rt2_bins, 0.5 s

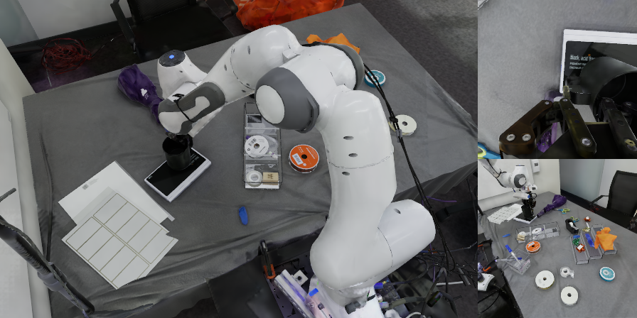R 606 205 101, 1 0 -100, -48 88 -1, 31. Camera -154 346 1123, 51 -22 -83, -39 -92 0

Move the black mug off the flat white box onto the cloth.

0 128 128 139 128 128 128 254
